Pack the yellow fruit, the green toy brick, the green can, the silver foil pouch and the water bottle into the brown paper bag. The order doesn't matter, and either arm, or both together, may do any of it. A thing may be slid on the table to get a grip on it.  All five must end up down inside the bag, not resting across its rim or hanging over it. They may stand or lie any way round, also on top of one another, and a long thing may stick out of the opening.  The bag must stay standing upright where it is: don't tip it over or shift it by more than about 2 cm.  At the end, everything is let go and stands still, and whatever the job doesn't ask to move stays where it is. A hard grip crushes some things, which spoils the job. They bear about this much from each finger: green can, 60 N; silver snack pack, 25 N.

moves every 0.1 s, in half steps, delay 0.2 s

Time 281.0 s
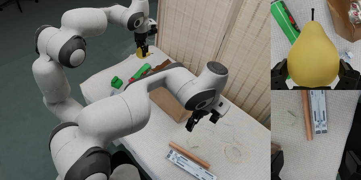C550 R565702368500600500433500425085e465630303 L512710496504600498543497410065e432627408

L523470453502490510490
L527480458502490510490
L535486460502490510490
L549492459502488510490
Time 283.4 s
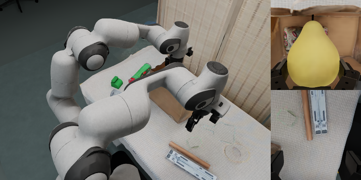C550 R565702368500600500433500425085e465630303 L557731468502600496565496424065e453635416

L456584515507504504490
L458586515507504504490
L461586516507506504490
L466566513505506505490
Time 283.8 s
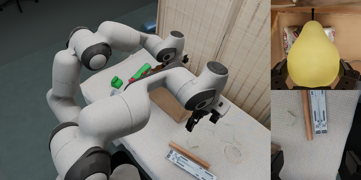C550 R565702368500600500433500425085e465630303 L554745469501600497566497425065e455637418

L468564514505506503490
L471564516505506503490
L471566516507506502490
L471568516505508503490
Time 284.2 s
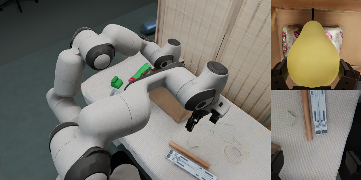C550 R565702368500600500433500425085e465630303 L551759470501600497567497426065e459640421

L474558511505508503490
L478546510505508503490
L481524507505508503490
L483506506505508503490
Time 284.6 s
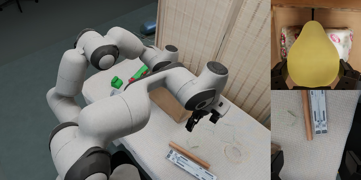C550 R565702368500600500433500425085e465630303 L550768471501600497567497426065e461643424

L483494506505508503490
L483488506505508503490
L483488506507508502520
L483488506507508502520
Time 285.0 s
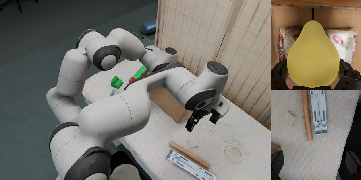C550 R565702368500600500433500425085e465630303 L550772471501600497567497426065e463644425

L484488504504506501520
L486488501502504501515
L487490499
L489492497
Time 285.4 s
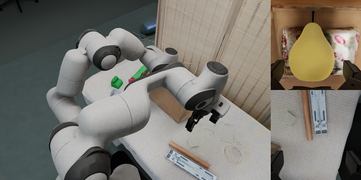C550 R565702368500600500433500425085e465630303 L549771472500600499565499424084e462644425

L490494494
L494498493
L499500496
hold
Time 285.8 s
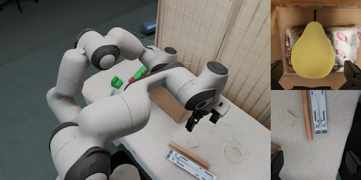C550 R565702368500600500433500425085e465630303 L548770472500600500564500423085e461643424

L504502499
hold
L502476501
L502450501
L505410497
L510376489
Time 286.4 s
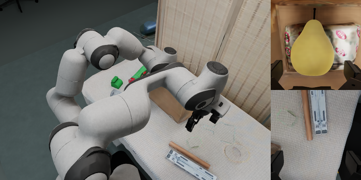C550 R565702368500600500433500425085e465630303 L548769472500600500564500423085e460642423

L515354484
L519344477
L517344479
L518348481494496500500
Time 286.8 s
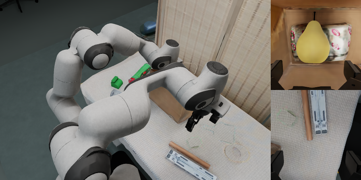C550 R565702368500600500433500425085e465630303 L548753472499600502563502423085e455637419

L515352486494496500500
L516356488493496498500
L516400488493498498500
L515444486491498498500
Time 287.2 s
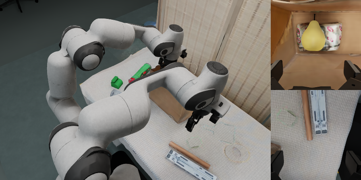C550 R565702368500600500433500425085e465630303 L549730471499600503564503423085e449632414

L515482484491500498500
L515504484492500500500
L515508486492500500500
L515508486492500500500
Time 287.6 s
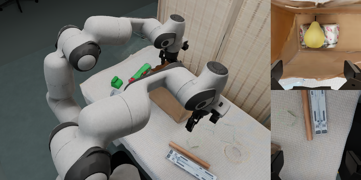C550 R565702368500600500433500425085e465630303 L549719471499600503564503423085e446631411

L514506490492500500500
L514504497
L511502503
L508500506
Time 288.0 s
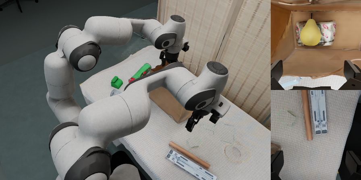C550 R565702368500600500433500425085e465630303 L549720469499600500564501423085e447631412

L503498505
hold
hold
hold
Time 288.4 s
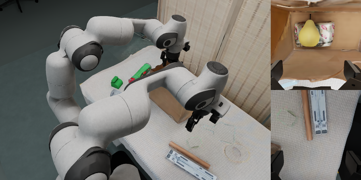C550 R565702368500600500433500425085e465630303 L551721469499600499564500423085e448632413

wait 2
L480480501502498500500
L460460504502496500500
L431460505502494500500
L407464507501492498500
L388478505501490498500
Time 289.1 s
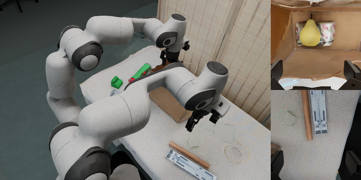C550 R565702368500600500433500425085e465630303 L550719470499600499565500424085e447631412

L401490498501492498500
L396498497502492500500
L396500495501492498500
L390502499503492497500
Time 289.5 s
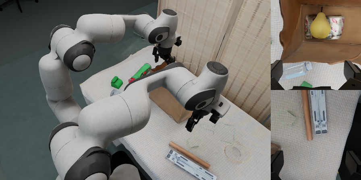C550 R565702368500600500433500425085e465630303 L538715472499600498568500426085e440628408

L409502498503494497500
L407504501505492495500
L406506503505492495500
L397510507505490495500
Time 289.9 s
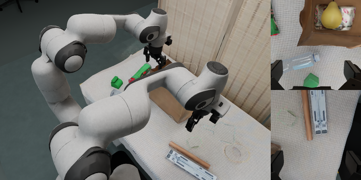C550 R565702368500600500433500425085e465630303 L524715474497600497570500429085e432626404

L413508505505492495500
L412514510505492495500
L412522512505492495500
L405530517505490497500
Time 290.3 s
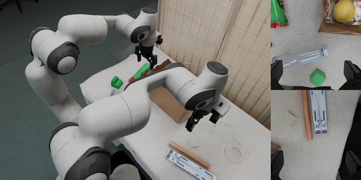C550 R565702368500600500433500425085e465630303 L514716476498600497573500432085e427625400

L423526513505492497500
L422530517505492497465
L421534522507492496465
L414542528507492496465
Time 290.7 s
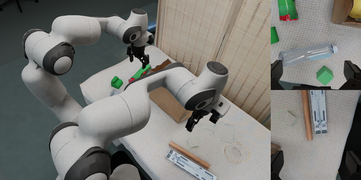C550 R565702368500600500433500425085e465630303 L503719479498600496576499435085e423625398

L427534522508494498480
L428538524508494498500
L429542528508492500500
L424550533508492500500
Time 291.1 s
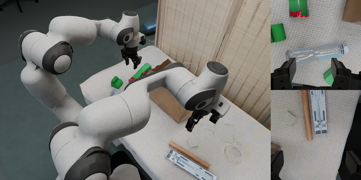C550 R565702368500600500433500425085e465630303 L494725483499600496579498438050e421624398

L435542527508494500500
L434548533509494502500
L437554538509494502500
L434564548507494502500
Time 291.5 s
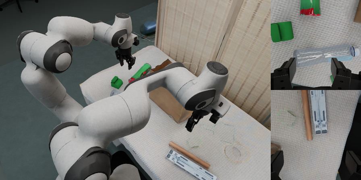C550 R565702368500600500433500425085e465630303 L486730488501600496582497442050e420625399

L444556541507496504500
L445564545505496505500
L448568548505496505500
L447572550505496505500
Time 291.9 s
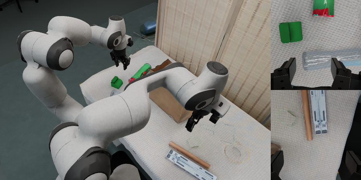C550 R565702368500600500433500425085e465630303 L478737493502600497584497446050e421625401

L453564545505496505500
L458558539505496505500
L466550535505498503500
L471542532505498503500
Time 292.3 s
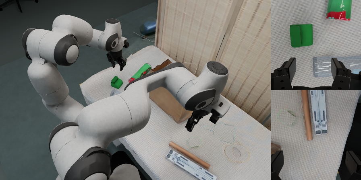C550 R565702368500600500433500425085e465630303 L471746500501600497586498449050e424626407

L474538529
L478532526
L484528525504498501500
L485524524
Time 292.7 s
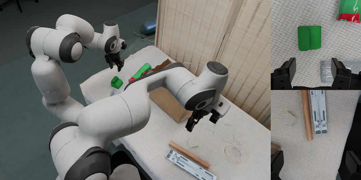C550 R565702368500600500433500425085e465630303 L467751503500600497587498450050e426626411

L487524522
L489522521
L489524521
L492520518
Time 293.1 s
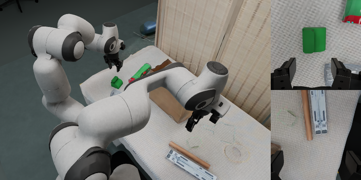C550 R565702368500600500433500425085e465630303 L466753505500600498587499451050e427627413

L493516514
L497512511
L498510509
L498510509
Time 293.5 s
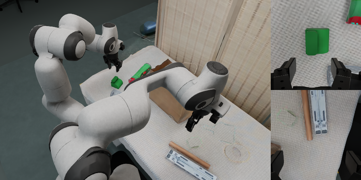C550 R565702368500600500433500425085e465630303 L465754506499600498587499451050e428627414

L498510509
L498510507
L500508502
L502504500
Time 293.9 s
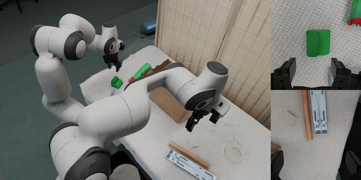C550 R565702368500600500433500425085e465630303 L464754507500600499587500451050e428628415

L503500497
L503498497
hold
hold
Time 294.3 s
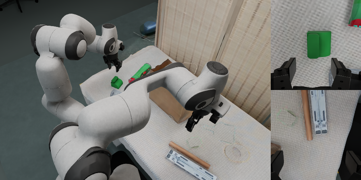C550 R565702368500600500433500425085e465630303 L464756507500600499587500451050e429628416

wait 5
L500524498
L500550500
L498578500
L499594502
L499596504
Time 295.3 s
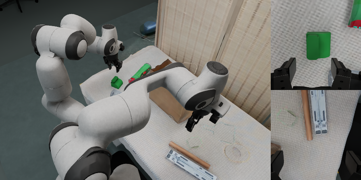C550 R565702368500600500433500425085e465630303 L465758507501600500587499451050e429628417

L499578504
L500562506
L501548506
L501538506
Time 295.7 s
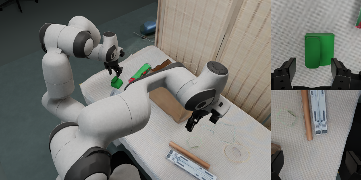C550 R565702368500600500433500425085e465630303 L464771507500600499587499451050e434631424

L501532506
L501530506
L501528506
L501528506500500500500
